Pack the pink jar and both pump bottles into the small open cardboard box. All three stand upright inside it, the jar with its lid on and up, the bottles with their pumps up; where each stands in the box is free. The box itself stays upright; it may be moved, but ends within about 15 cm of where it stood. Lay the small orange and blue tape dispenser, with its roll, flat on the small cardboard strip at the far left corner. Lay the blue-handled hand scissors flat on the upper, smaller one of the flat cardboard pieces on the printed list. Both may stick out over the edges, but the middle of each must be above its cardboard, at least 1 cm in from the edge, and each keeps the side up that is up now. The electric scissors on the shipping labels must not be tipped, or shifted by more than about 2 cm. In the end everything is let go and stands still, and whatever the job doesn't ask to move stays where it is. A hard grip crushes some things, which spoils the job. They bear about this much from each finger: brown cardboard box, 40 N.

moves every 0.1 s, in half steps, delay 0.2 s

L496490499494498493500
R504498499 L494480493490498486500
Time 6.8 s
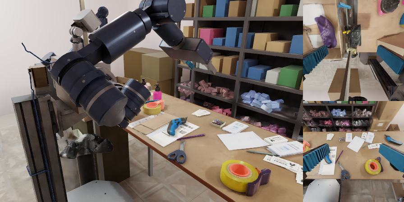C521 R546545443561561550563500422091e461527353 L419570640502600500564499423092e366537646

R504498499 L483458492480494472500
L475440490469490461500e418512511
L469418494467484455500e408510506
L468400498468478450500
L464390505468474450500
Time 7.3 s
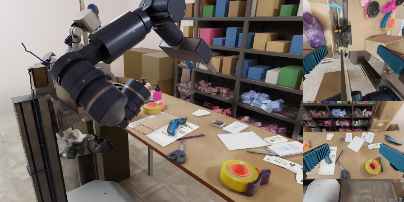C521 R546545443561561550563500422091e461528353 L414559639525595483566470431092e354539648

L461386510467470455500
L456382512466468459500
L452380513465466462500
L443380511460464467500
L436382509457464470500
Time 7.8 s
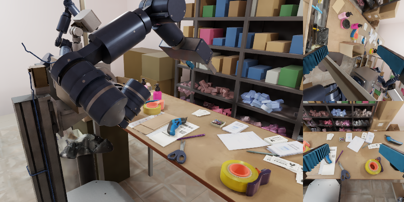C521 R546545443561561550563500422091e461528353 L403530642568568470560426468092e336541646

L425392497462468473500
L414400489468474473500
L409414470487478473500
L407428454504480474500e441492466
L430436432516476483500e450476459
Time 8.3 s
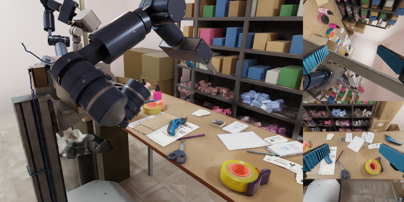C521 R546545443561561550563500422091e461528353 L383501642590536477540409515092e325536640

L451438409523472492500
L471438398522466496500
L485436394518458497500
L489446412514460496500
L491456428511466495500
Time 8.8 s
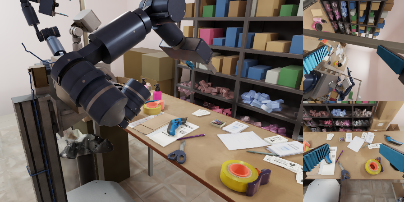C521 R546545443561561550563500422091e461528353 L368484621596528508527405512092e315527628

L495470452507478496500
L498482468505486497500
L500492484504494499500e486496479
L500496494e489502490
L501498498
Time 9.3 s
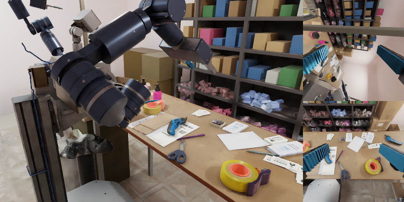C521 R546545443561561550563500422091e461528353 L367476608591525532522403513092e312516614

L501498496
L501498496
L503498495
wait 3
L506500498498500501500e501498498
L521504492493498506500e507490494
L544510486487496512500e517478485
L565516481480494518500e526470481
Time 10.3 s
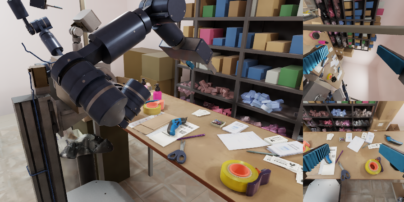C521 R546545443561561550563500422091e461528353 L368476607591525532522403513092e311515612

L583524476475492521500e535462474
L598534472469488525500e546456471
L610546469464484528500e557452466
L617560467461478531500e568450461
L622572468457474534500e580452458
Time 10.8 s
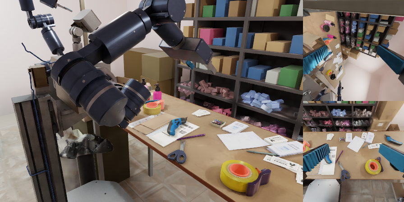C521 R546545443561561550563500422091e461528353 L389482601582549530537415539092e320506605

L624584469455468535500e590456458
L622596470455460535500e600462457
L618604469457456534500e607470457
L612612470457452532500e611480458
L604616472460446529500e613490460
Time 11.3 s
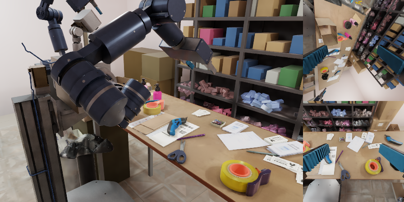C521 R546545443561561550563500422091e461528353 L422504592552582523537454580092e344494594

L597618476466442528500e614500462
L588618481470442527500e612510462
L579616485473442524500e606518464
L571612487478442520500e599526466
L561604490484444517500e591530468
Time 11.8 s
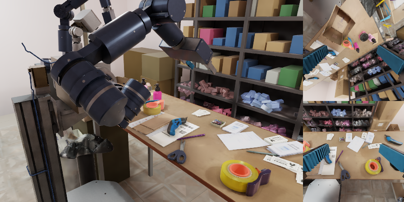C521 R546545443561561550563500422091e461528353 L449535586520598510493491599092e373494584

L554594494487450514500e579534471
L547584496491456513500e570534475
L536570497494462510500e558532478
L529556499496470507500e543526482
L521540501497478505500e530520488
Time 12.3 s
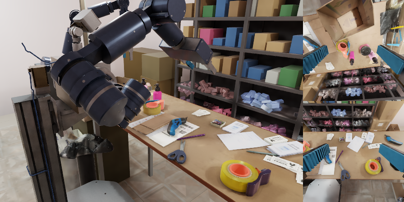C521 R546545443561561550563500422091e461528353 L464561584503600502447500585092e395501576

L510524499499488502500e515510494
L504508499e503502497
hold
hold
hold
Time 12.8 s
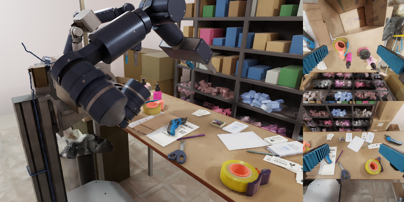C521 R546545443561561550563500422091e461528353 L468568584500600500435500576092e401505573

hold
L499504504501496502500
L500510508503492503500
L501510510503492503500
L501510512502494506500
L500506506
hold
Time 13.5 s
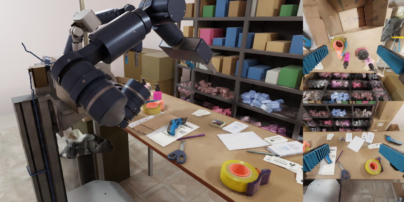C521 R546545443561561550563500422091e461528353 L468570586498600502432497573092e403506573

hold
hold
L506514509e504502501
L522550529496498499500e520516507
L537594554492496500500e541534514
L543628578494494500500e557552520
